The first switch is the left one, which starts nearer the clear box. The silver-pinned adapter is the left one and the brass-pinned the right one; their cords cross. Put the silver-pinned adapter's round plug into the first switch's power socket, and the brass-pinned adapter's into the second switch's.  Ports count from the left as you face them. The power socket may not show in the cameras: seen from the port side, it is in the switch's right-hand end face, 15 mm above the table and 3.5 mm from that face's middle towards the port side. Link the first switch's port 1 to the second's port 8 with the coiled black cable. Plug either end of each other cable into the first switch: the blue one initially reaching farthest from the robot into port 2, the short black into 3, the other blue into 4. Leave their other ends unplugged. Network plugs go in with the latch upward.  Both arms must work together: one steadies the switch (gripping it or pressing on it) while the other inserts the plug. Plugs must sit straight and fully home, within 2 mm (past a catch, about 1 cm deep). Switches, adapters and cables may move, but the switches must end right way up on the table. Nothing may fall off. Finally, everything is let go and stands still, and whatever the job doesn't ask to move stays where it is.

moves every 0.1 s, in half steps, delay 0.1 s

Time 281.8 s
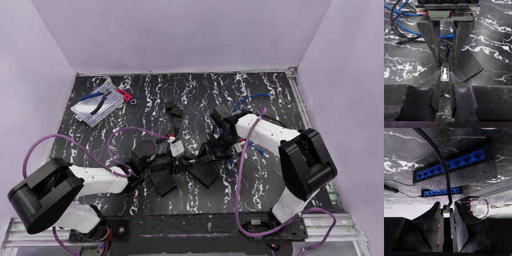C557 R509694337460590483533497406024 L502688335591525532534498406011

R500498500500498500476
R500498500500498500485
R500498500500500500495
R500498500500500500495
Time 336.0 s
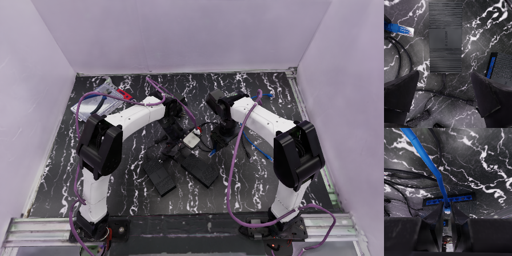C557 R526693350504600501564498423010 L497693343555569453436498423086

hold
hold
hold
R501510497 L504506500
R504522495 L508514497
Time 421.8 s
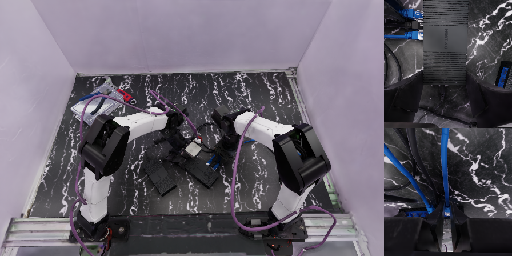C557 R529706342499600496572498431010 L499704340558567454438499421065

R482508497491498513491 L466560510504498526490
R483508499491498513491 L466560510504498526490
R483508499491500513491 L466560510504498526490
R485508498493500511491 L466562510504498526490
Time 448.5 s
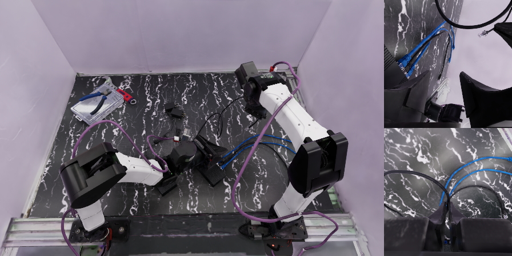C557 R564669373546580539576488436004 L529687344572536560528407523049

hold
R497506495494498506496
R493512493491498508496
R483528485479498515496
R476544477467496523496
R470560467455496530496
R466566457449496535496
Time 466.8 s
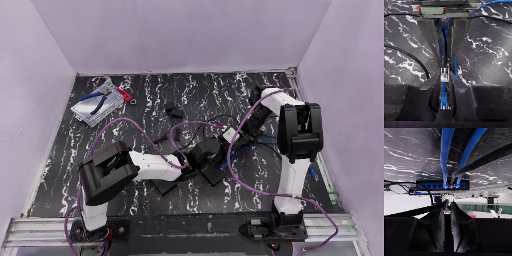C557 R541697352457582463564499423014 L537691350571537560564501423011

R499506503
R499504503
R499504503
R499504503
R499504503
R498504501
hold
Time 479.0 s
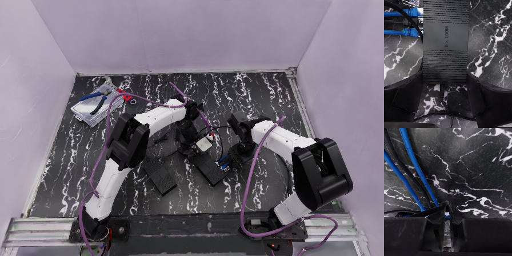C557 R542705338504600501550499413006 L509705346546569444424498435066

R496510498 L496514500499500503490
R496508498 L489524502501502506490
R497508495 L487534501502502511490
R497508495 L485538502502502511490
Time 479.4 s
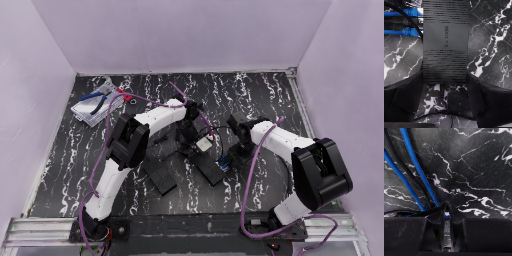C557 R541705338504600502550500413006 L509705346546569444424498435066

R497508495 L483544503503502512490
R498506497 L479550504504504514490
R499506498 L479554504503504517490
R499506498 L477558505503504517490
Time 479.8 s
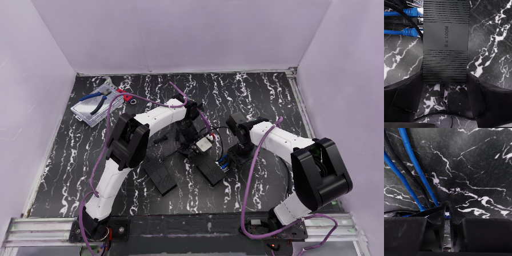C557 R541706338504600502550499413006 L508705346546569444424498435066

R498506497 L474562504503504517490
R497506495 L473566505504504518490
R496504493 L474566504504504518490
R495502496 L474566504503504517490
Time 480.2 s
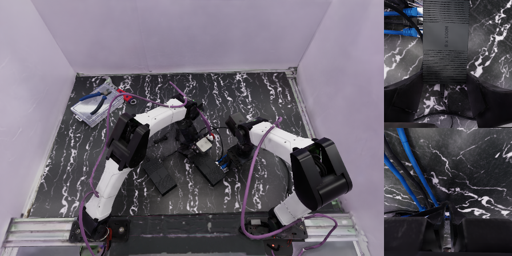C557 R540706337504600501549499413006 L508705346546569444424498435066

R496500498 L474564504503504517490
L474564504503504517490
L476564503503504517490
L474564504503504517490
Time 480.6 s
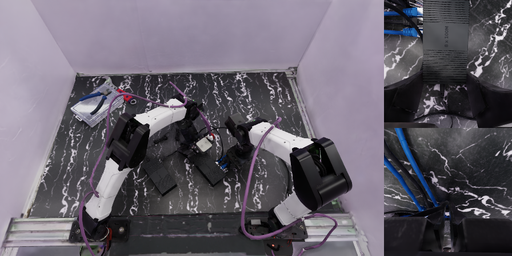C557 R540706337505600501549499413006 L508705346546569444424498435066

L476564503503504517490
L476564503503504517490
L476564503503504517490
L474564504503504517490
R500502500 L476564503503504517490
R500502500497500502495 L476564503503504517490
R502502499 L476564503503504517490
R503500498 L474564504503504517490
R503498498 L476564503503504517490
R505498497 L476564503503504517490
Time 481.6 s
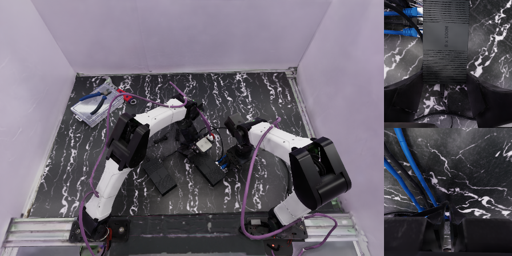C557 R540707337505600501549498413006 L508705346546569444424498435066

R507496496 L476564503503504517490
R506494494 L474564504503504517490
R506492494 L476564503503504517490
R507492493 L476564503503504517490
R507492493 L476564503503504517490
R507492493 L475564506503504517490
R507492493 L474564504503504517490
R506492494 L476564503503504517490
R506492494 L476564503503504517490
R505492492 L477564505503504517490
R503494493 L477564505503504517490
R504498495 L475564506503504517490
R505498497 L475564506503504517490
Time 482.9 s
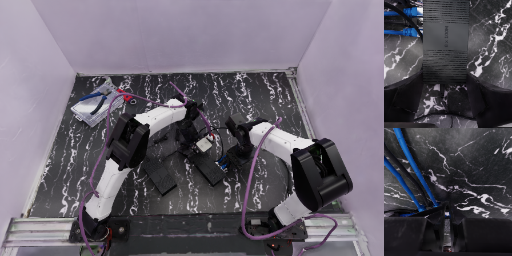C557 R540706336503600501549499413006 L508705346546569444424498435066

R505498497 L477564505503504517490
R505498497 L477564505503504517490
R505498497 L476564503503504517490
R505498497 L477564505503504517490
R505498497 L477564505503504517490
R505500497 L476564503503504517490
R500502500502500499495 L475564506503504517490
R496504505504500500495 L476564508503502517490
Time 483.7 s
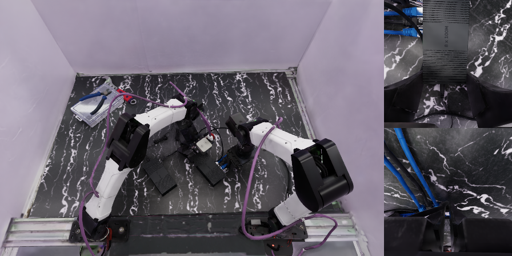C557 R540706336503600501549499413006 L508705346546569444424498435066

R495504503 L476564508503502517490
R493504504 L476564508503502517490
R493504504 L478564509503502517490
R493504504 L478564509503502517490
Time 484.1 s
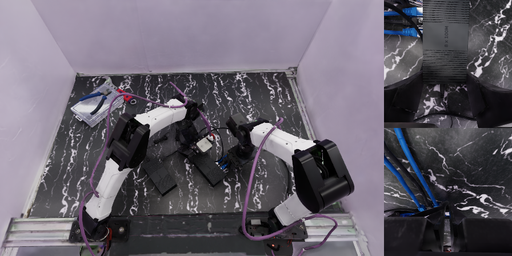C557 R540706336503600501549499413006 L509705346546569444424498435066

R493506504501500502495 L479562511505502516490
R492508505500496504495 L479562511505500516490
R490510506496492509495 L479562511504500514490
R486512508494486513495 L480562513504500514490
R483514506490482518495 L480562513504500514490
R478518507487480520495 L480562513504500514490
R474518504485478521495 L480562513504500514490
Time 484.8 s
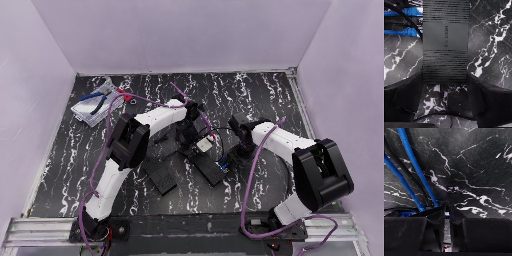C557 R540706336499600499553500415006 L509705346546569444424498435066

R473516503485476521495 L480562513504500514490
R473514503485478521495 L481562514504500514490
R469510503486480523495 L481562514504498514490
R470508505488486519495 L481562514504498514490
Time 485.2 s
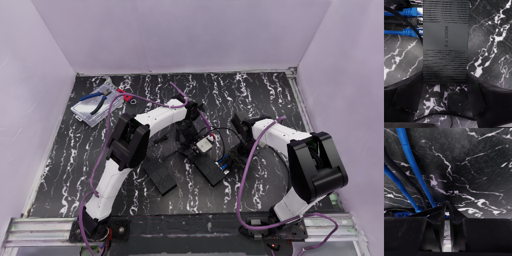C557 R540708336493599491561498421006 L509705345545569444424498435066

R472506504493490516495 L481562514504498514490
R473504503494496513495 L481562514504498514490
R473504503495498510495 L481562514504498514490
R473504503495500510495 L481562514504498514490
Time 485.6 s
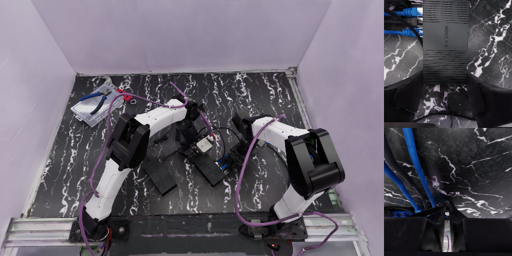C557 R540708336490599489564498423006 L509705345545569444424498436066

R473504503495500510495 L481562514504498514490
R473504503496500509495 L481562514504498514490
R475502501497500511495 L481562514504498514490
R478500502499502510495 L482562516504498514490
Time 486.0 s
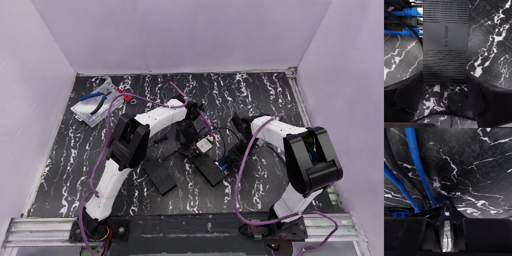C557 R540708336490599487565497424006 L508705345545569444423498436066

R478500502501502509495 L482562516504498514490
R478500502501502509495 L482562516504498514490
R479500504501502509495 L482562516504498514490
R483500506500502507495 L480562513502498515490
R489500509501500506495 L479562511502500515490
R501500513 L478564509502500518490
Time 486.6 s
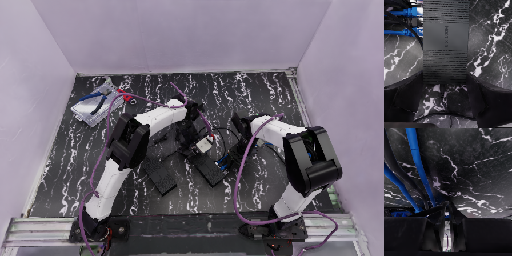C557 R539708336489598486565496424006 L508705345545569444423498436066

R512500519501500502495 L476564508502500518490
R521500522 L476564508502500518490
R530498526504500495495 L478564509503500517490
R532500525506500491495 L478564509503500517490
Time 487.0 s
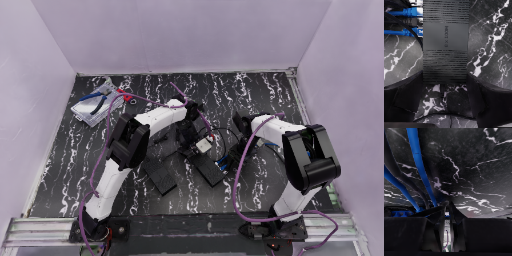C557 R539708336485598483565497424006 L508705345545569443423498436066

R531500523507500489495 L478564509503500517490
R529502524513504483495 L478564509503500517490
R529502524515510479495 L478564509503500517490
R529498527524520471495 L478564509503500517490
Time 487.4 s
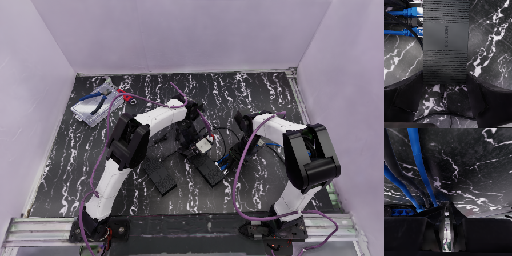C557 R539708336484597482566497425006 L508705345545569443423498436066

R531492528531532462495 L478564509503500517490
R530490526534534460495 L478564509503500517490
R530490526536534459495 L478564509503500517490
R528498525528528466495 L478564509502500518490
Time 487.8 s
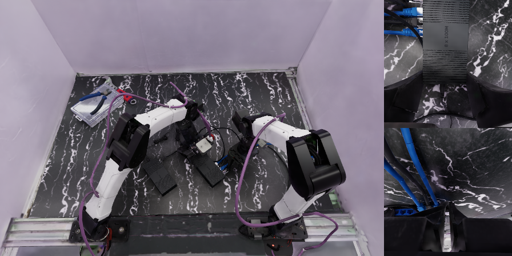C557 R539706336491599489558496419006 L508705345545569443423498436066

R523504521524522473495 L478564509502500518490
R517506520519514478495 L478564509503500517490
R515506517517510482495 L478564509503500517490
R512504516517508485495 L478564509503500517490
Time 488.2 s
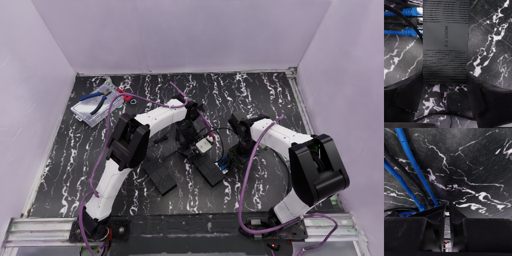C557 R540706336499600494552495415006 L508705345545569443423498437066

R511502514516506488495 L478564509503500517490
R511502514515506490495 L478564509503500517490
R511502514515504490495 L478564509503500517490
R511502514514504492495 L478564509502500518490
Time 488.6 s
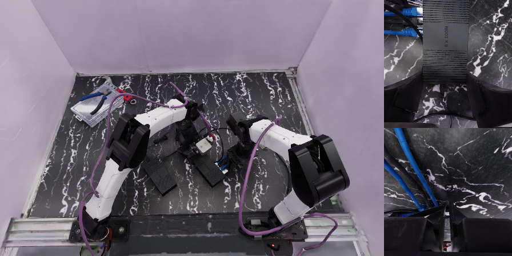C557 R540706336501600495550495414006 L508705345545569443423498437066

R511502514514502492495 L478564509502500518490
R511502514514502492495 L478564509503500517490
R511502514514502492495 L478564509503500517490
R511500514512502493495 L478564509503500517490
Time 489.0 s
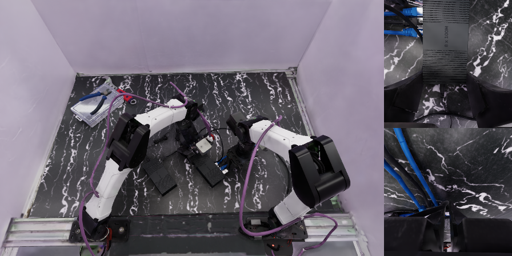C557 R540706336501600496550496414006 L508705345545569443423498437066

R508500514510502494495 L478564509503500517490
R510498515507502493495 L478564509503500517490
R508500514507502493495 L478564509503500517490
R509500511506502494495 L478564509503500517490
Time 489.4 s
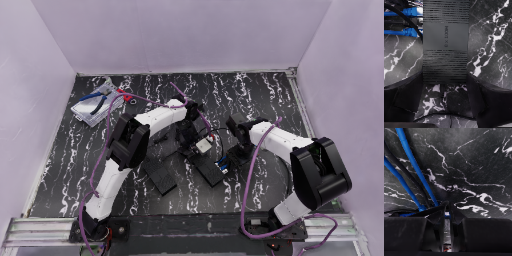C557 R540706336502600498550497413006 L508705345545569443423498437066

R506500510 L478564509502500518490
R504500507 L478564509502500518490
R502498503 L478564509503500517490
L478564509503500517490
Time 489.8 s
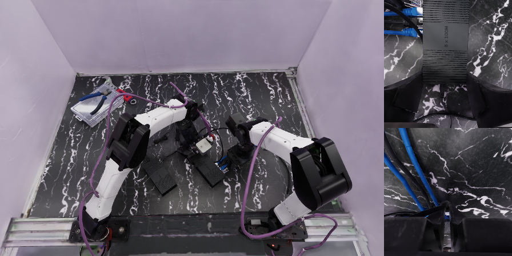C557 R541706337505600501549498413006 L508705345545569443423498437066

L478564509503500517490
L478564509503500517490
R497500499499504503495 L478564509503500517490
R495500496498506504495 L478564509503500517490
R494500494498506504495 L478564509503500517490
R492500491498504504495 L478564509502500518490
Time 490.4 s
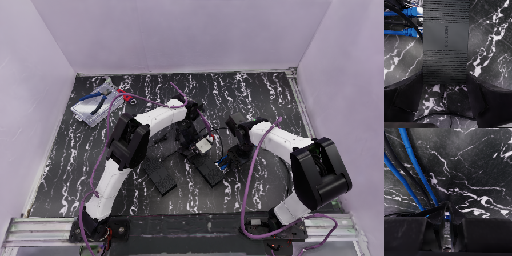C557 R541706337505600501548498412006 L508705345545569443423498437066

R491500489 L478564509503500517490
R487500487 L478564509503500517490
R488502489 L478564509503500517490
R491502489 L478564509503500517490
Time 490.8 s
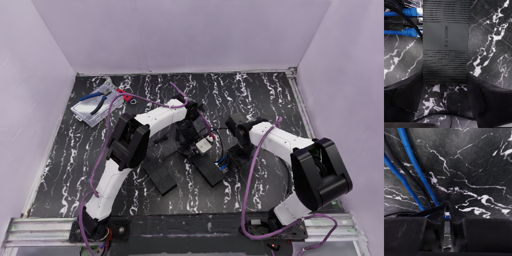C557 R540706337505600501547499412006 L508705345545569443423498437066

R494502490 L478564509503500517490
R494502490 L478564509503500517490
R494502490 L478564509502500518490
R493502493 L478564509503500517490
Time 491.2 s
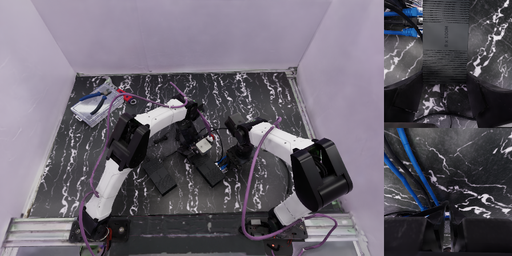C557 R540706336505600501547499412006 L508705345545569443423498437066

R494502494 L478564509503500517490
R497502495 L478564509503500517490
R498502497 L478564509503500517490
L478564509503500517490
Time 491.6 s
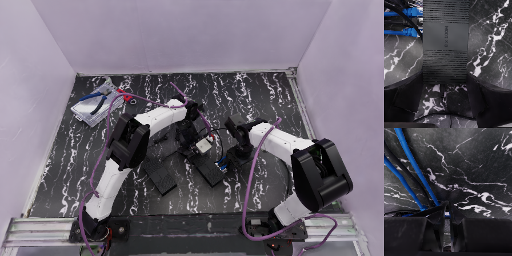C557 R539706336504600500546498411006 L508705345545569443423498437066

L478564509503500517490
L478564509502500518490
R501502497 L478564509502500518490
R502500496 L478564509503500517490
R504500495 L478564509503500517490
R505500492 L478564509503500517490
R505498492 L478564509503500517490
R505496492 L478564509503500517490
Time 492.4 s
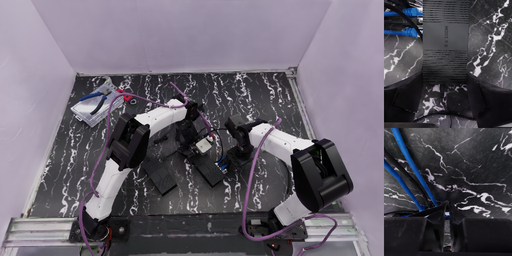C557 R539706335503600500546499411006 L508705345545569443423498437066

R505498492 L478564509502500518490
R506498494 L478564509503500517490
R506498494 L478564509503500517490
R505498497 L478564509503500517490
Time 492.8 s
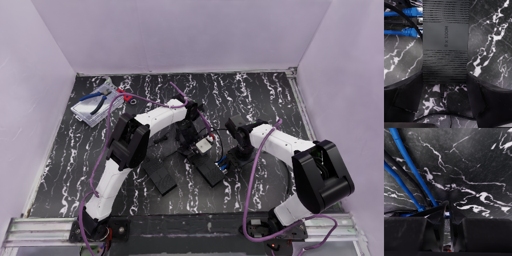C557 R539706335503600500546499411006 L508705345545569443423498437066

R505498497 L478564509503500517490
R505498497 L478564509503500517490
R505498497 L478564509502500518490
R505498497 L478564509502500518490
R505500497 L478564509503500517490
R505500497 L478564509503500517490
R505500497 L478564509503500517490
R505500497 L478564509503500517490
R505500497 L478564509503500517490
R504500495 L478564509503500517490
R504500495 L478564509503500517490
R502500496 L478564509503500517490
R504500495 L478564509502500518490
R502500496 L478564509502500518490
R502500496 L478564509503500517490
R502500496 L478564509503500517490
R502500496 L478564509503500517490
R502500496 L478564509503500517490
R502500496 L478564509503500517490
R502500496 L478564509503500517490
R502500496 L478564509503500517490
R498498504503500501495 L479564511503500517490
R490496511506500501495 L479564511503498517490
R490496511506500501495 L480564513503498517490
R489496509506500501495 L480564513502498515490
R488496507506500501495 L480562513502498515490
R488496507506502501495 L480562513502498515490
R486496508503498505495 L480562513502498515490
R486498508503496508495 L481562514502498515490
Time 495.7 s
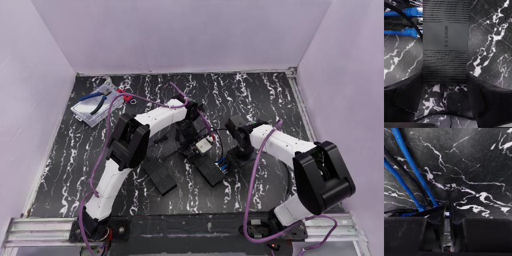C557 R539706335503600501547500412006 L508705345545569443423498437066

R484500508499492513495 L481562514502498515490
R482502509496488517495 L482562513502498515490
R479504508494484520495 L483562515504496514490
R476508508490482522495 L483562518504496514490
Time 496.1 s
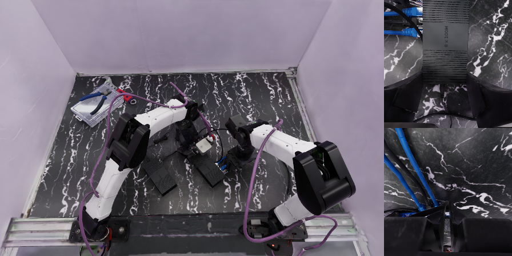C557 R539706335502600501550500413006 L508705345545569443423498437066

R473510510490482525495 L483562518504496514490
R472510508487482525495 L483562518504496514490
R473510505487482525495 L483562518504496514490
R473510503486482523495 L484562520504496514490
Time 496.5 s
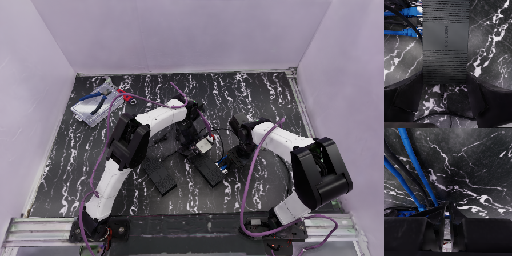C557 R539707336495600496555500416006 L508705345545569443423498437066

R475508501487482520495 L484562520504496514490
R476508499487482520495 L484562520504496514490
R477506498489486516495 L485560521506496513490
R482504497491492513495 L484560520504496514490
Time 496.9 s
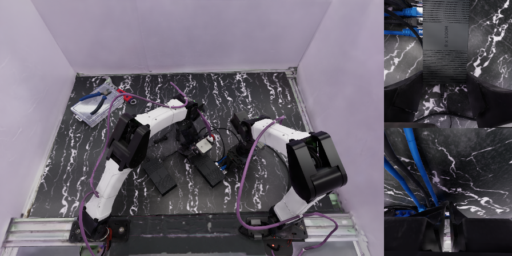C557 R538708336489599491560499420006 L508705345545569443423498437066

R482504497493496511495 L485560521504496514490
R483504496494496509495 L485560521504496514490
R483502499494498509495 L485560521504496514490
R483502499494498509495 L485560521504496514490
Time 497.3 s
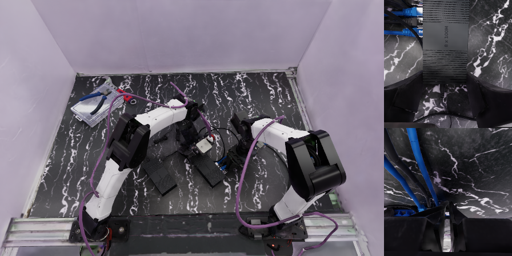C557 R538708336488599490562499421006 L508705345545569443423498437066

R485502498494498509495 L485560521504496514490
R487502499497500507495 L485560521504496514490
R487502499499502506495 L485560521504496514490
R488500500 L484560520504496514490
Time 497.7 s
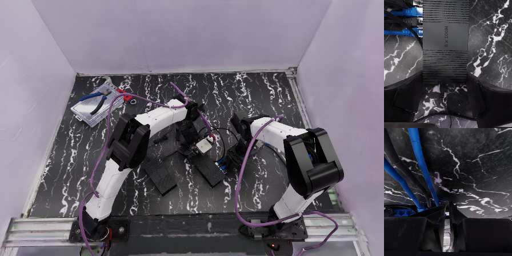C557 R538708336487598488563498422006 L508705345545569443423498437066

R488500500 L485560521504496514490
R479496485493500511495 L487560525505494511490
R468490471488500515495 L491560527506494510490
R457486458482500521495 L499558536509492506490
R450480446477498524495 L507554545513490501490
R445476438473498529495 L517550558517490494490
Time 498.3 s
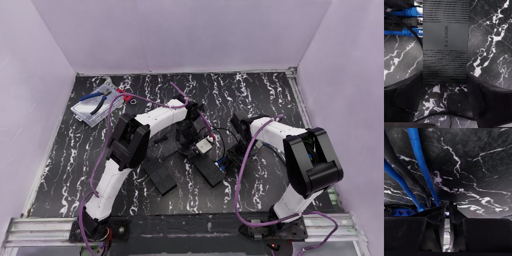C557 R537708335486598486563498422006 L508705345544569443423498437066

R446472432470498528495 L530548571521488489490
R444470433471498530495 L528548572521488489490
R445470435471500530495 L528548572521488489490
R444470441474500530495 L530548571521488489490
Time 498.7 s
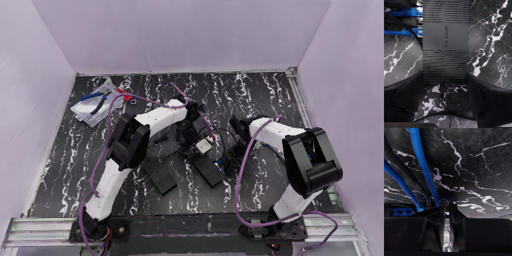C557 R536708334485598486563498423006 L508705345544569443422497437066

R443470446475500532495 L531548572521488489490
R445472442475500528495 L531548572523486488490
R450474439472498527495 L531548572523486488490
R453474433471498525495 L531548572523488488490
R454474427468498525495 L531548572523488488490
R453472433469500526495 L531548572523486488490
R449472437472500527495 L532548574523486488490
R463480460482500521495 L513552551515490498490
R475486475490500514495 L498554534509492506490
R478488481493500511495 L494554528507492507490
R489494490497502507495 L493546523505494508490
R497498499501502502495 L493540519504494507490
R503500508503502498495 L492536514503496508490
R508502514507504496495 L493532511501496506490
R510502515508504495495 L493530511501496506490
R508502514507502496495 L496526512500496504490
R507502512505502497495 L499520513
R506502510505502497495 L500514512501494502490
R505502508505502497495 L502510511500494500490
R505500508 L506504510501494497490
R505500508 L506504510501494497490
R505500508 L505504511501494497490
R505500508 L505504511501494497490
R505500508 L506504510501494497490
R505500508 L506504510501494497490
R505500508 L505504511501494497490
R504500507 L505504511501494497490
R504500507 L503504508
R504500507 L503504508
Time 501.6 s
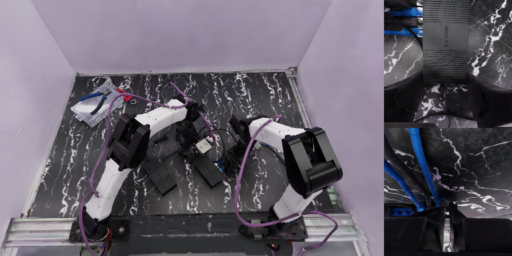C557 R536708334485598485563498423006 L508705344544569443422497437066

R504500507 L503504508
R504500507 L503504508
R503500505 L503504508
R502502503 L503504508
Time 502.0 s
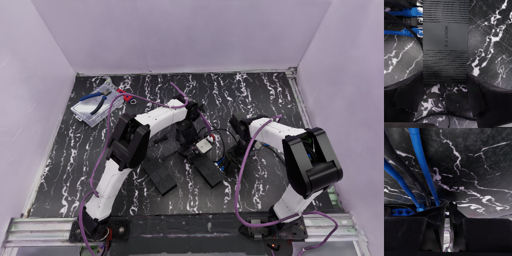C557 R536708334486598486563498422006 L508705344544569443423496436066

R500500504 L503504508
R500502504 L503504508
L503504508
L501504506
L501504506
L501504506
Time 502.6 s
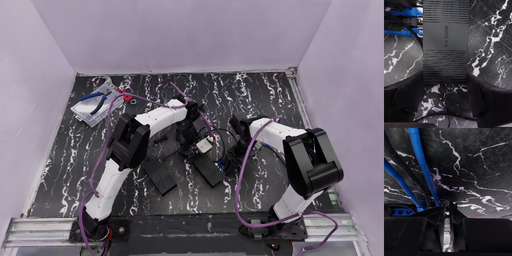C557 R536708334486598486563498422006 L508705345544569443423496436066

L501504506
R502500503500500500514 L500500504499498498522
R502500503500500500506 L502498503500500500522
R506500506 L501492502500500500520
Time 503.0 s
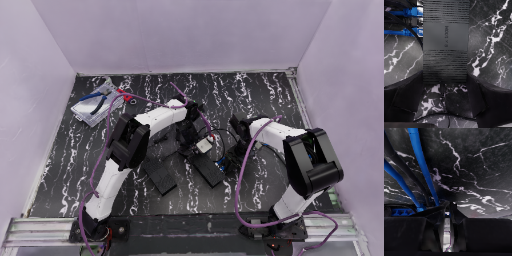C557 R536708335486598487563498422011 L509705345545569444423498436075

R507498507 L492482491
R513488509 L490462487495502503500
R517476513 L486442485495502503500
R516446511 L470416479495498503500
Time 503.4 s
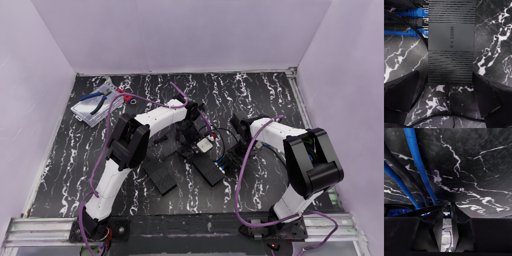C557 R537708335486598487562499422012 L509705346546570445424500435086

R515420509 L454396472495496503500
R517404497 L431392461495490503500
R521398480 L413400451494488501500
R525412468494496499500 L413426448490488504500
